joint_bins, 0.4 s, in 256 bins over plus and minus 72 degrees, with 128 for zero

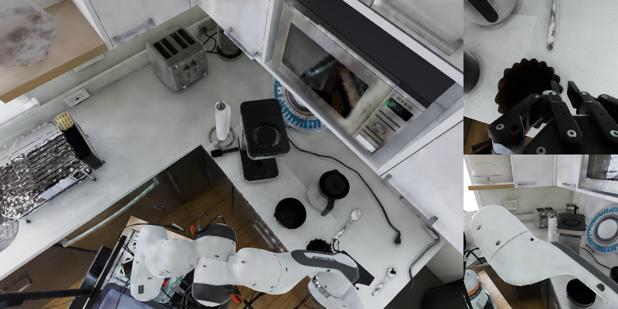R joints -70 35 -9 -91 47 122 98, 265 -672 276, 55 2 -84, -32 -92 -23, 20. Camera 59 -294 1513, 38 15 -91, 36 -93 0

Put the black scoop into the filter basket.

137 100 129 102 108 127 109 57
